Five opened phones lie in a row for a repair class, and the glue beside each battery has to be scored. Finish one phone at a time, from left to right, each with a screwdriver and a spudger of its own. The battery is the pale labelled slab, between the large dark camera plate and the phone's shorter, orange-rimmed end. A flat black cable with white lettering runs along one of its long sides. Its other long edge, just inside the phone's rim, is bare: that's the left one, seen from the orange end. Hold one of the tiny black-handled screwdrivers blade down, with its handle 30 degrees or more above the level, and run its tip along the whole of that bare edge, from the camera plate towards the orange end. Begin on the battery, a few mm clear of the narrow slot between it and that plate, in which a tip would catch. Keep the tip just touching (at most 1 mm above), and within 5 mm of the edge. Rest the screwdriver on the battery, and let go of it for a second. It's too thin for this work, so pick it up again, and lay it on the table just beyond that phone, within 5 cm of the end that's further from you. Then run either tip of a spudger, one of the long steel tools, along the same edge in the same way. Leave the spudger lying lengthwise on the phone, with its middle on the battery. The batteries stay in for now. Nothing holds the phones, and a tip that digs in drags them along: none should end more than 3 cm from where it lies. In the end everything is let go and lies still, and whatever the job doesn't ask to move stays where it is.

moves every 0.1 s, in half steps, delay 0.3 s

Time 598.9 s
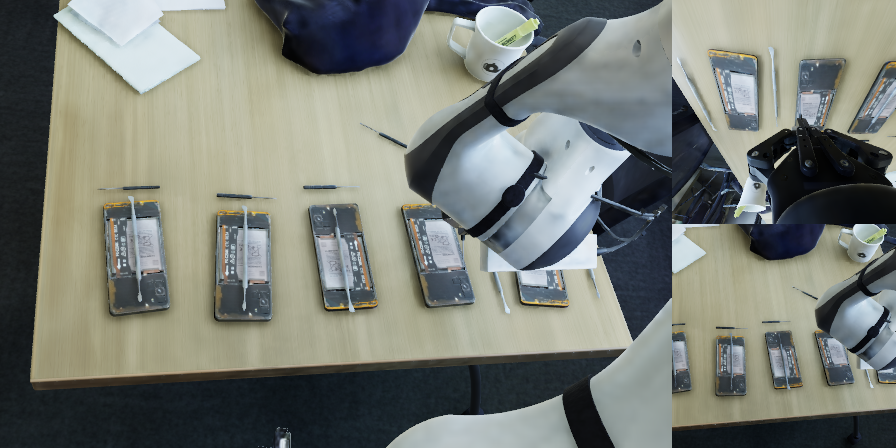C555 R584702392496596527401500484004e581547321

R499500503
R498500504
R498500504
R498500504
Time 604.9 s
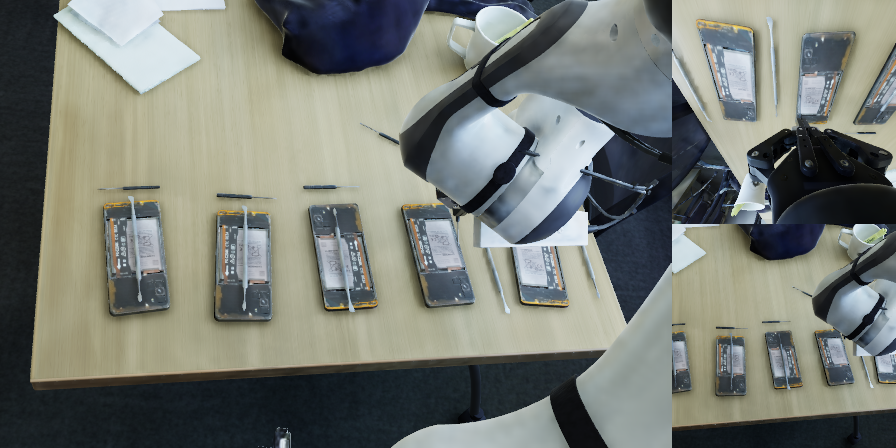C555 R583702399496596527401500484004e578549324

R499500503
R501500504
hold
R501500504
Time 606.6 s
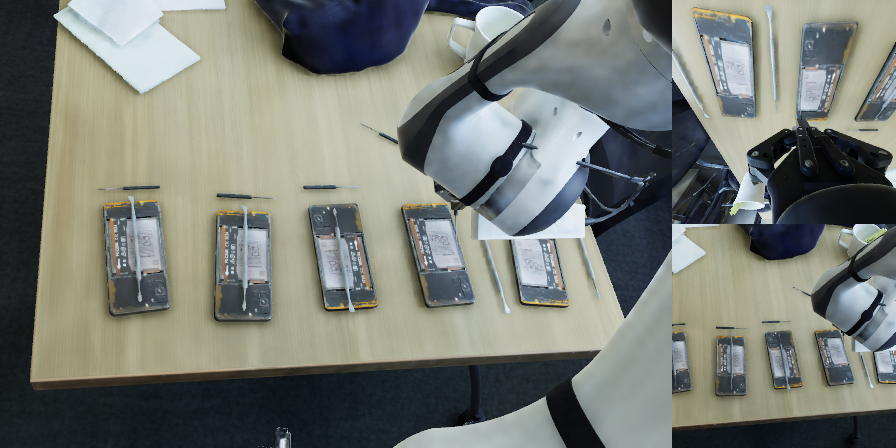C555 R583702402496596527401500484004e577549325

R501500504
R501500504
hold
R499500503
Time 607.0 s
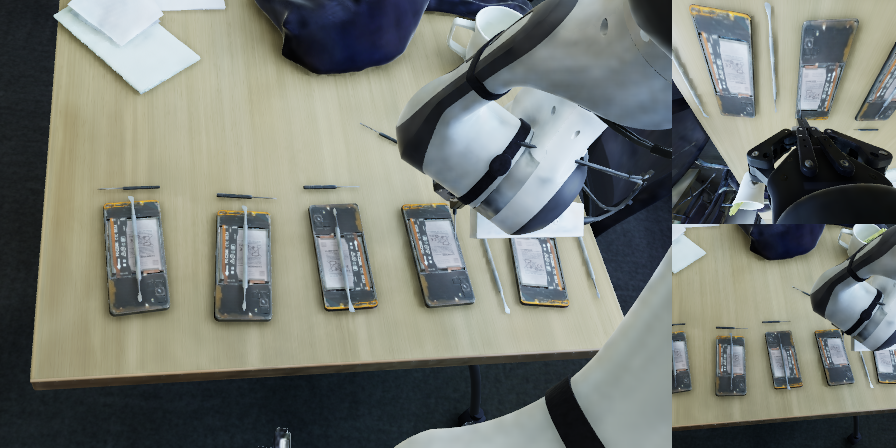C555 R582702402496596527401500484004e577550325

R498500504
R498500504
R498500504
R501500504
hold
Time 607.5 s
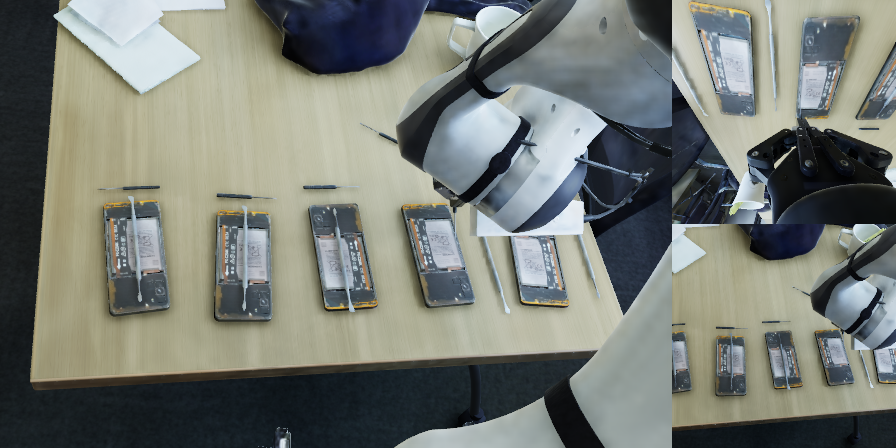C555 R582702403496596527401500484004e576550326

hold
hold
hold
hold
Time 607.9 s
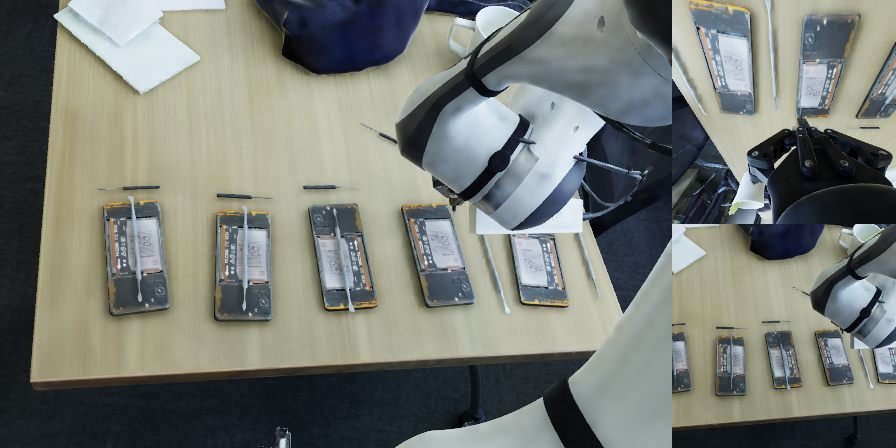C555 R582702404496596527401500484004e576550326

hold
R498500501
R499500503
R498500504
R498500504
R499500503
R499500503
R501500504
R501500504
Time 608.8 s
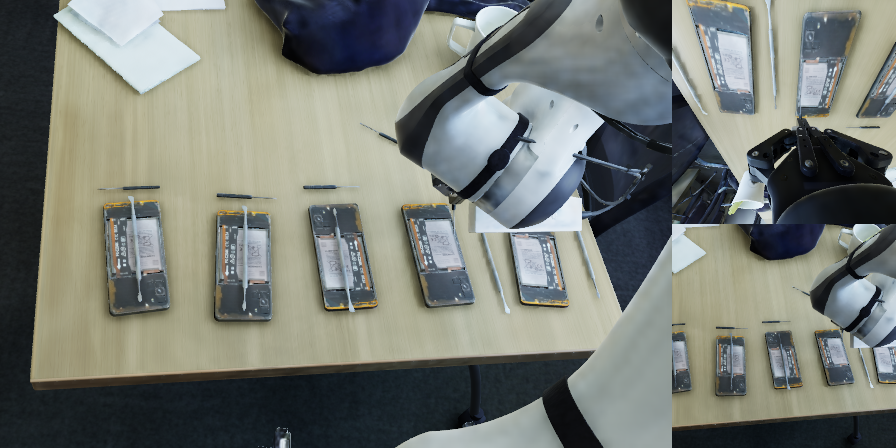C555 R582702404496596527401500484004e576550326

R501500504
R499502503
R499502503
R499502503
R498500504
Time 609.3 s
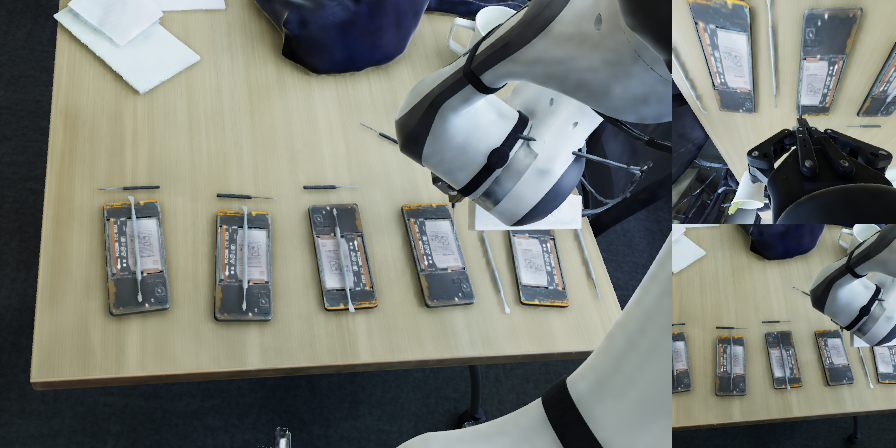C555 R582702405496596527401500484004e576550326

R499500506
R499500506
hold
hold
R499500503
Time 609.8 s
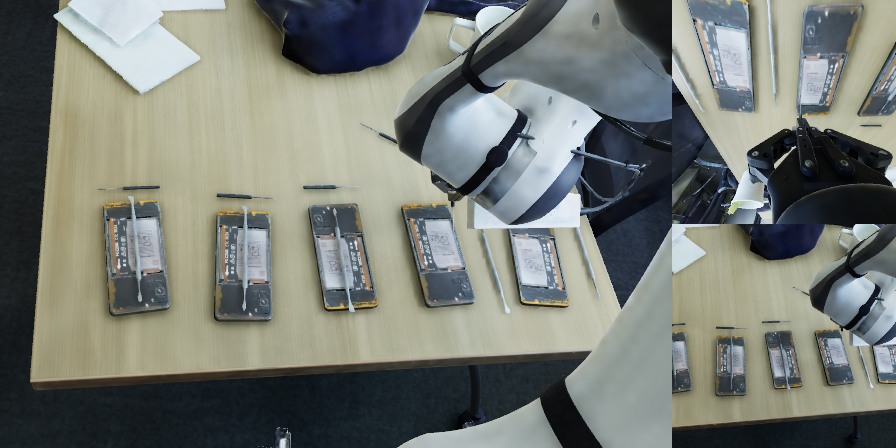C555 R582702405496596527401500484004e575550327

hold
R499500503
R499500503
R501500504
R501500504
R499500506
R498500504
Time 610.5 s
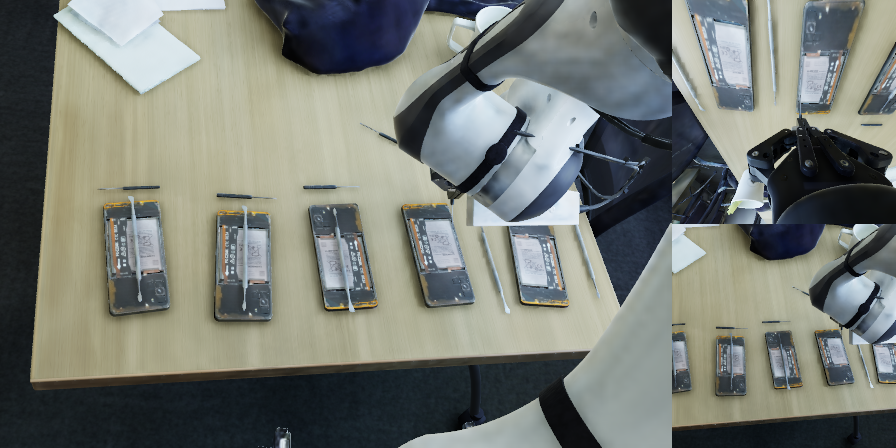C555 R582702406496596527401500484004e575551327

R498500504
hold
R499500503
R501500504
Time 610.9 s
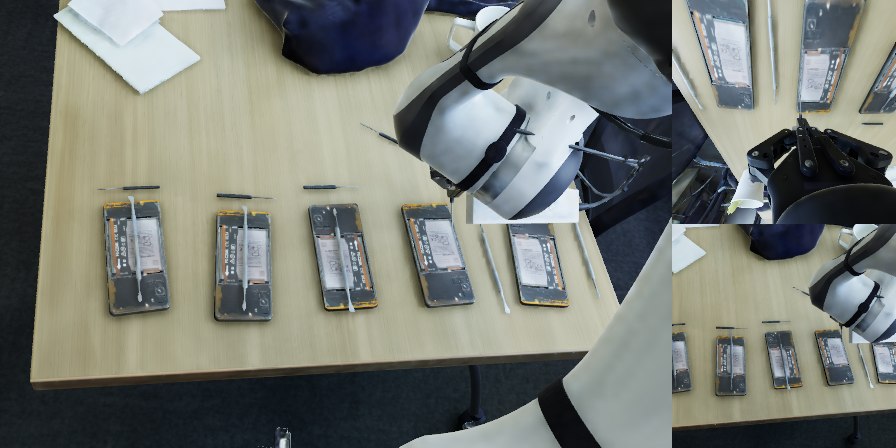C555 R582702407496596527401500484004e575551327

hold
hold
R499500503
R499500503
R499500506
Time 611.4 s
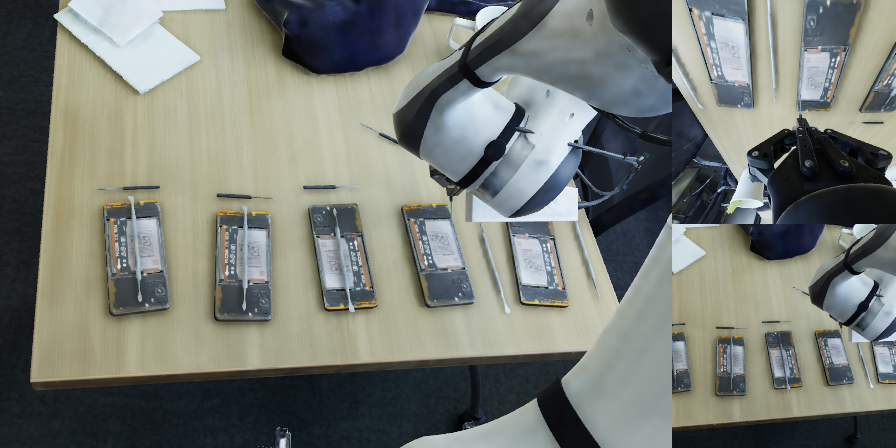C555 R582702408496596527401500484004e574551327

R499500506
R501500504
R499500503
R499502503
R499500503
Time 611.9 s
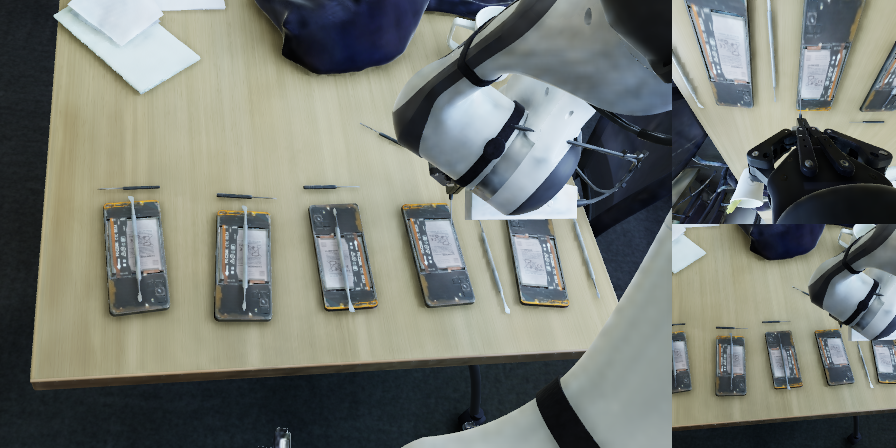C555 R581702408496596527401500484004e574551328

R499500503
R501500504
R501500504
R501500504
R499500503
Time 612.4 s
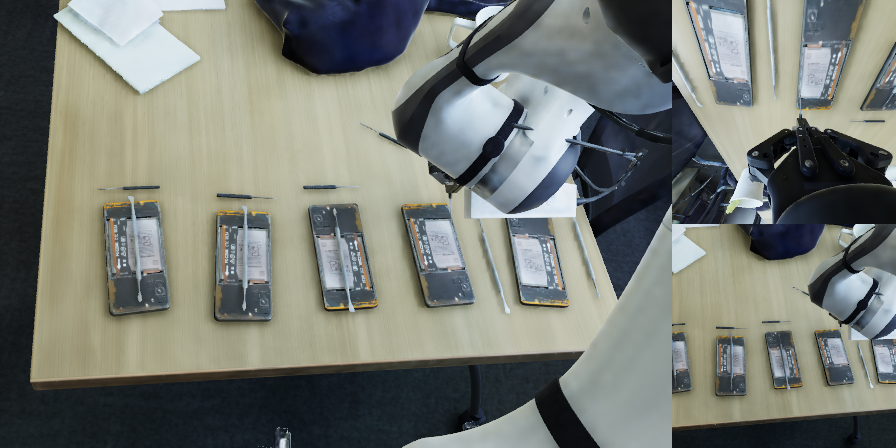C555 R581702409496596527401500484004e574551328

R499500503
R498500504
R498500504
R499500503
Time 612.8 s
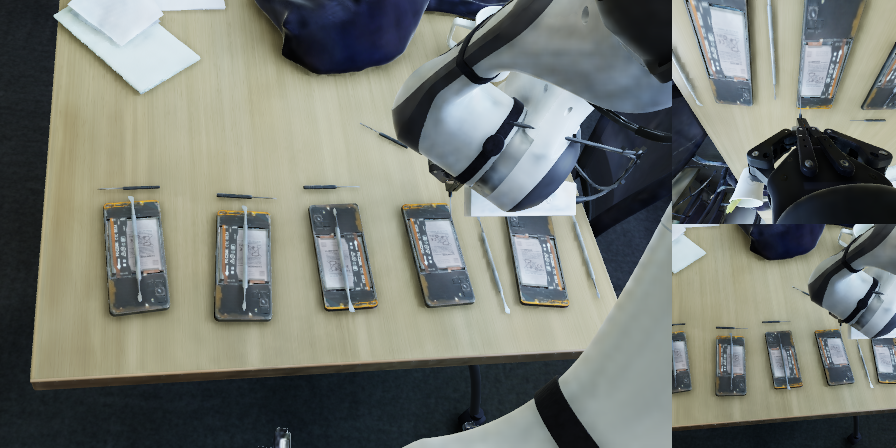C555 R581702409496596527401500484004e574552328

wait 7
R500502500
hold
hold
hold
hold
hold
hold
R499488496497500499496
R499476491494500499496
R497474478479500497496
R494470466465500494496
R491472458454500492496
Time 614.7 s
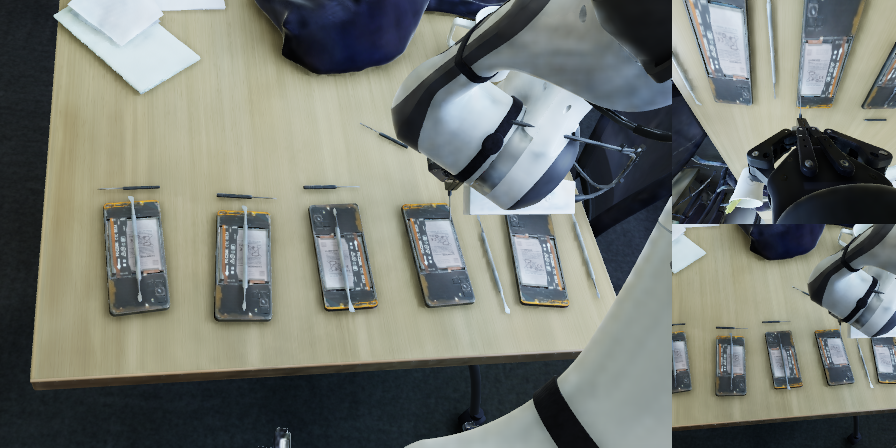C555 R581702410496596526401500484004e572552328

R489476455450500490496
R491490451447500489496
R499504445446500488496
R506516448449500488496
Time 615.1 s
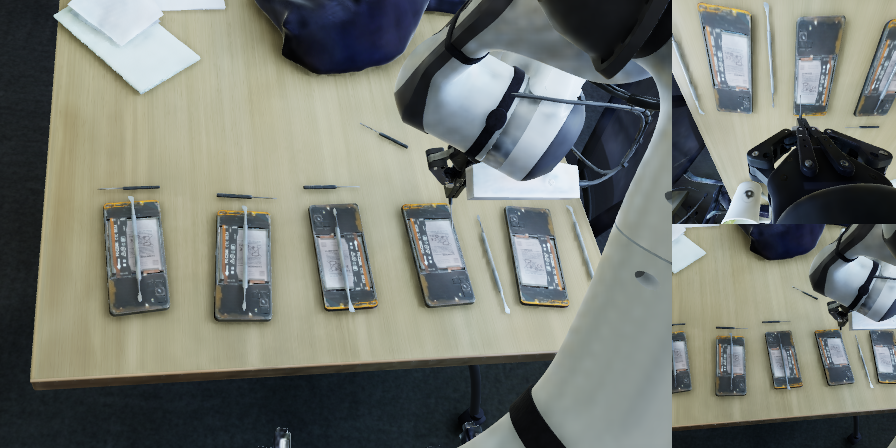C555 R580701405497600508401498485004e564550328

R509528456453498488496
R511532466463498488496
R511532476474498491496
R511530481486500493496
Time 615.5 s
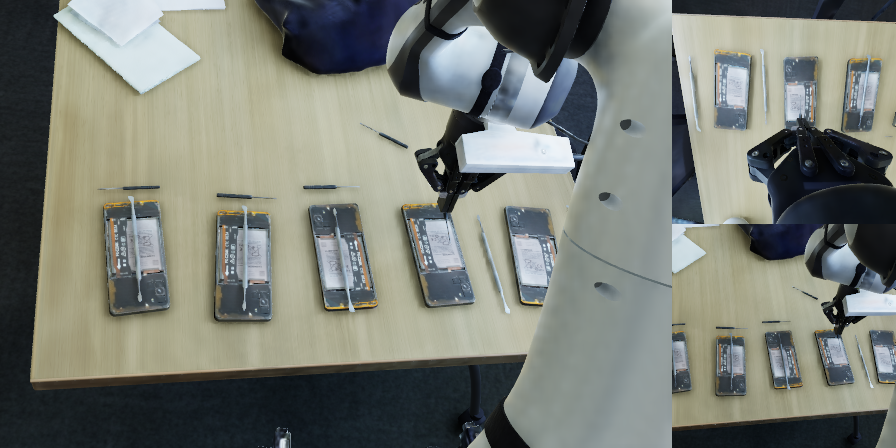C555 R578700397500598481401498485004e557551330

R511524483491500494496
R511518483494500494496
R511510488495498496496
R509506492
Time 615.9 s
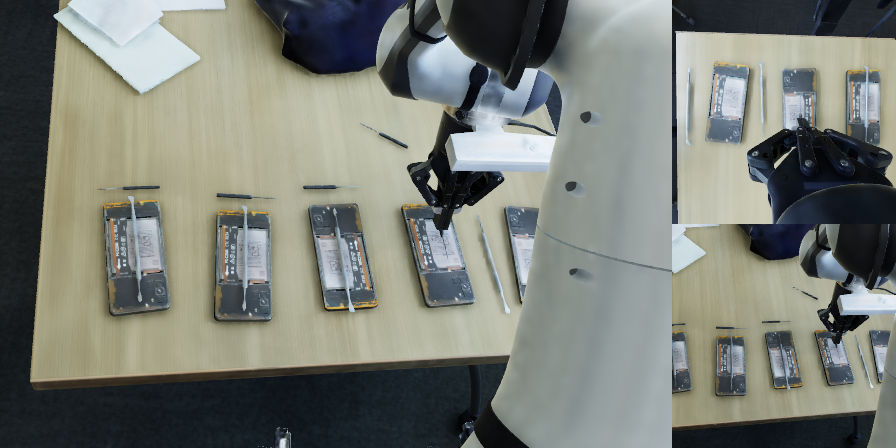C555 R577705393503595469401498485004e555556333

R508502494
R509502496
R509502496
R509504496
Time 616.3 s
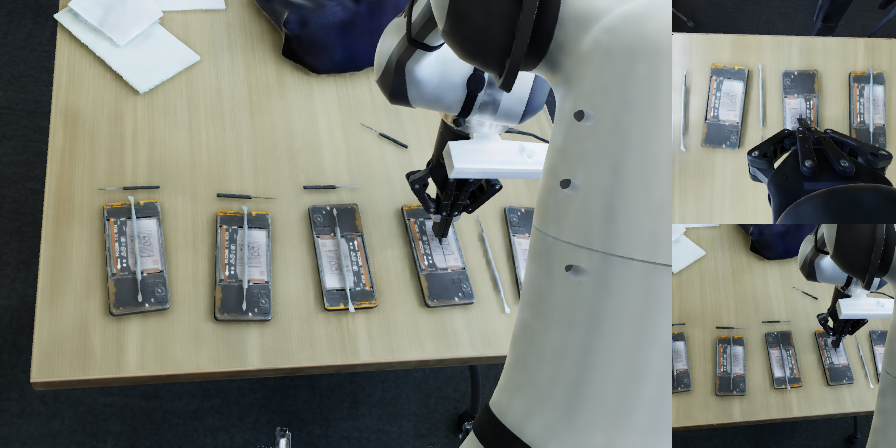C555 R578707392503595468401498485004e555557334

R508504494
R508504494
R508504497
R508504497
R508504497
R507504496
R505504497
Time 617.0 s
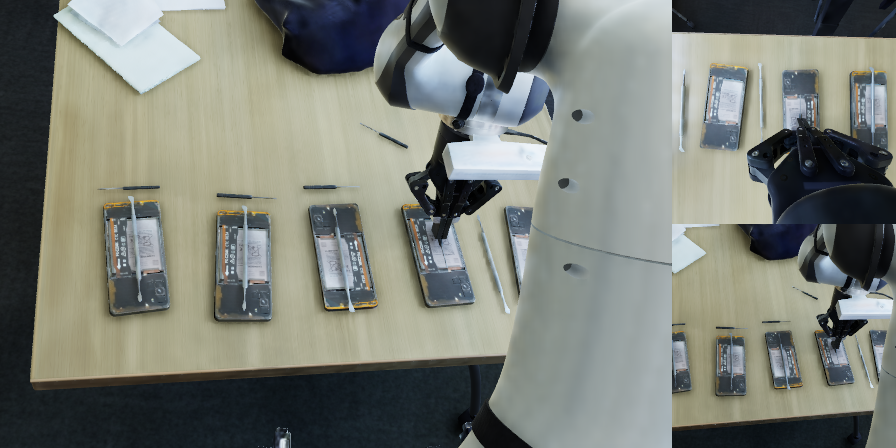C555 R578708391504594467401499485004e555558335

R506504498
R506504498
R506504498
R506504498
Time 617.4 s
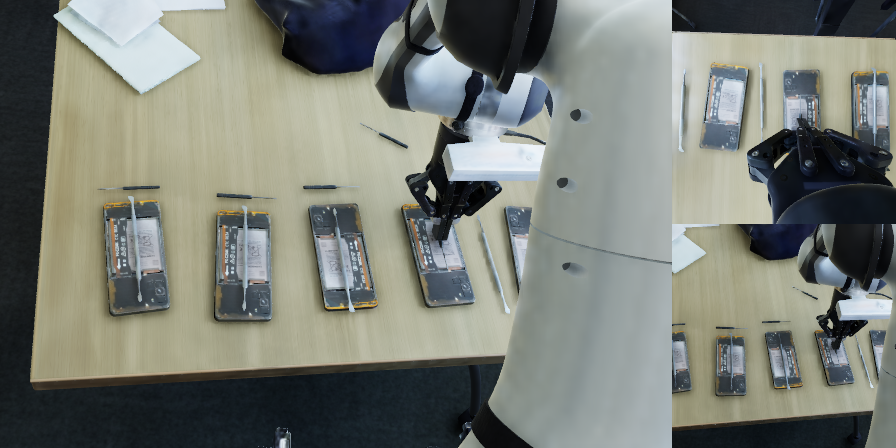C555 R578708391504594467401499484004e555558335

R506502498
R506502498
R504500499
R502500499500500500516
R502500499500500500516
R502500499500502500515
R502500499500502500505
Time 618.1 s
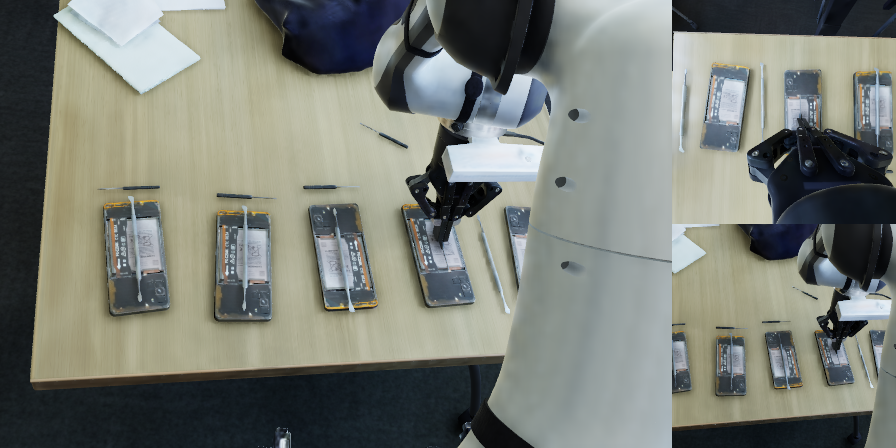C555 R578709391505594467401500484004e555559335

hold
hold
hold
hold
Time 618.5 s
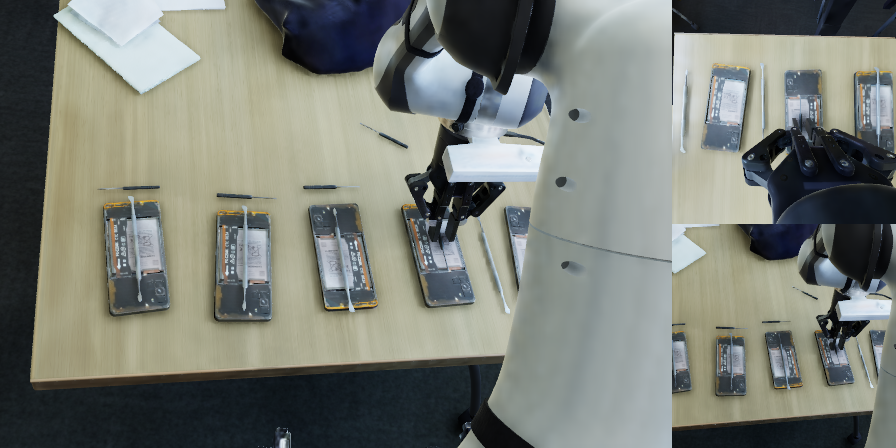C555 R579709391505594467401500484020e555559335

hold
hold
R497502499
R497502499
R497504499
R496504501
R496504501
R497504502
R497504502
R497506502
R497506502
R497508502
R498508501
R498510501
R498510501
R498512501
R498512501
R498514501
R498514501
R498516501
R498516501
R500500500
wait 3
R500500500500500500480
R500500500500500500480
R500500500500500500483
